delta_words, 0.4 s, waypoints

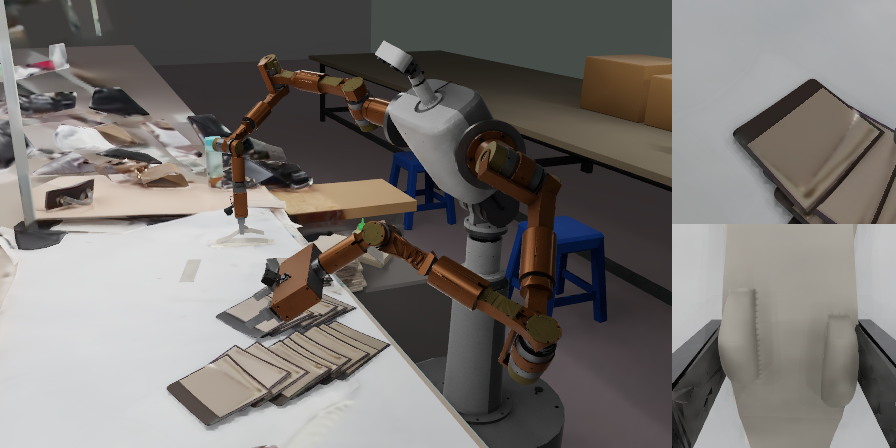R -321 807 2169, 0 100 0, -17 0 99, 40. L -155 609 1188, -80 59 11, 5 -12 99, 84. Base. Head -8 57. Camera 862, 0 34 94, 100 0 0

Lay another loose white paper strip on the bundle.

R down 11 tipaway 0 close 40 L tipaway 0 close 1 B500500500 E500500
